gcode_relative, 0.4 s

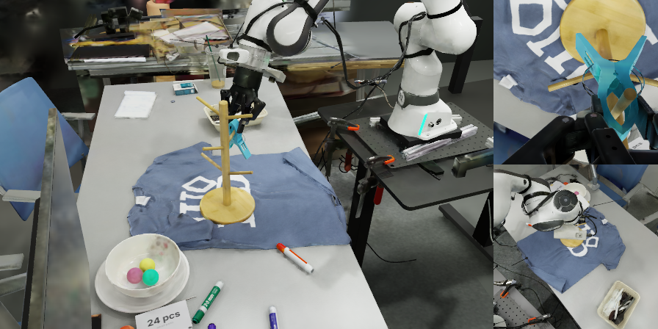R 622 50 248, 34 24 -91, -60 80 -1, 33. Camera 918 1086 892, -25 -78 -58, -95 30 0

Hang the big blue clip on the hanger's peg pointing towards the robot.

G91 G1 X-32.7 Y-22.7 Z20.6 A0.1 B0.3 C-0.6 S0.0
